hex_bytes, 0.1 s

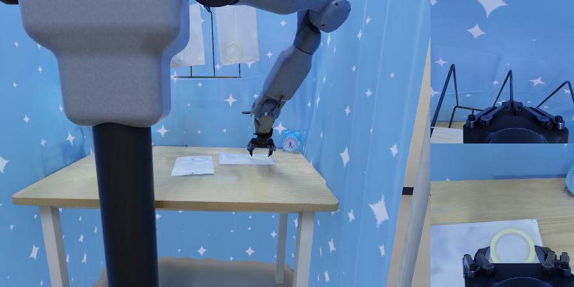R 206 327 1159, 5 76 65, 100 0 -8, 75. L -27 -296 1227, 32 73 60, 95 -27 -17, 5. Camera 339, 0 23 97, 100 0 0

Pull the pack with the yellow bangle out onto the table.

8068077A17FF7F18055AD800800800800800800FFF
